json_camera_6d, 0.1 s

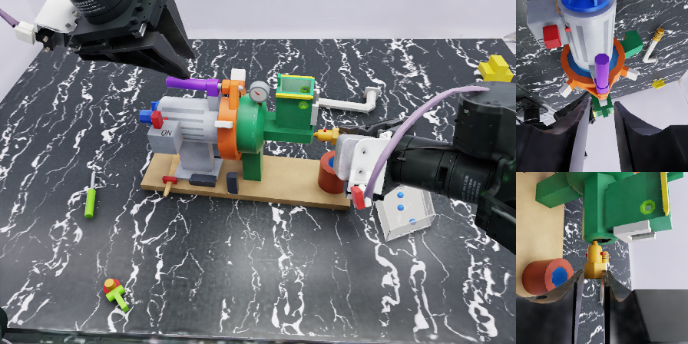R 116 -43 524, -79 -24 57, 6 -95 -31, 21. L -100 -136 476, 30 47 83, 14 -88 45, 27. Camera 483, -2 -67 -74
{"right": {"position": [0.116, -0.043, 0.524], "rotation": [-0.615, 0.213, -0.760, 0.058, -0.948, -0.313], "gripper": 0.021}, "left": {"position": [-0.100, -0.136, 0.476], "rotation": [-0.945, 0.020, 0.328, 0.139, -0.880, 0.454], "gripper": 0.027}}

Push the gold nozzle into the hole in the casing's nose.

{"right": {"position": [0.112, -0.049, 0.523], "rotation": [-0.616, 0.209, -0.759, 0.074, -0.944, -0.320], "gripper": 0.000}, "left": {"position": [-0.100, -0.136, 0.476], "rotation": [-0.944, 0.019, 0.328, 0.140, -0.880, 0.453], "gripper": 0.028}}
